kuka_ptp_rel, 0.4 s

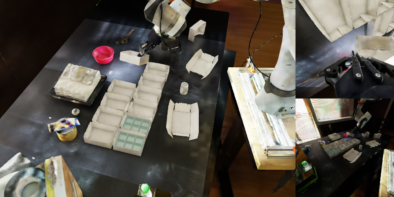R joints -4 29 -20 -119 90 158 -59, 605 -263 112, 56 5 -82, 55 73 41, 2. Camera 580 717 916, -1 -65 -76, -100 1 0

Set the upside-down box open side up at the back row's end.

PTP_REL {A1 4.83, A2 5.41, A3 0.58, A4 5.71, A5 3.04, A6 9.54, A7 -15.16}
GRIP(0.4)
